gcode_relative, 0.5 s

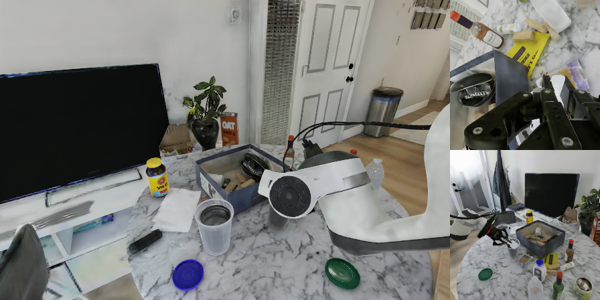R 502 46 160, 30 -78 -55, -74 17 -65, 15. Camera 264 587 589, 65 -61 -46, -69 -72 -3

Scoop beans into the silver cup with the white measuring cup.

G91 G1 X3.1 Y11.3 Z11.3 A8.1 B0.7 C2.2 S0.4
